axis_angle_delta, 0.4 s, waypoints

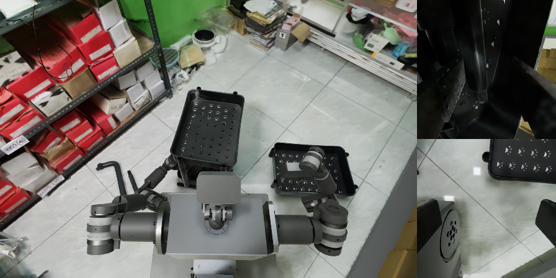R 298 -400 328, 1 2 -100, 4 -100 -2, 86. L 463 29 88, 23 -80 -55, 17 -52 84, 39. Camera -131 18 1430, 52 1 -86, 2 -100 0

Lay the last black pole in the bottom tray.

right position: 0.0 0.0 0.0
left position: -5.3 2.6 7.3; rotation: -0.51 0.12 -0.85 20.3
